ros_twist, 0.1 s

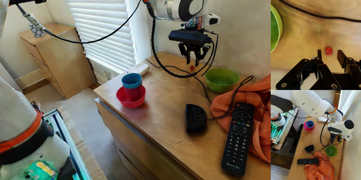R 679 14 39, 5 1 -100, -18 98 0, 40. Camera 117 -396 435, 39 69 -61, 79 -59 -16

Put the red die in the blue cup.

twist: {linear: {x: 0.004, y: 0.001, z: -0.028}, angular: {x: 0.00, y: 0.00, z: 0.00}}
gripper: {position: 0.040}
